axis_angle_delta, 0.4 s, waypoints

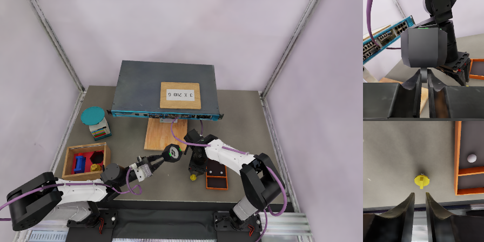R 198 -125 59, 8 6 -100, -26 -96 -8, 19. L 196 2 231, 39 -89 24, -79 -46 -40, 9. Camera -140 -46 964, 57 -1 -82, 2 -100 3

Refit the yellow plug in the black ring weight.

right position: 0.1 0.0 -3.0; rotation: -0.58 0.81 -0.07 6.1; gripper: 1.9
left position: 0.0 0.0 0.0; gripper: 0.0
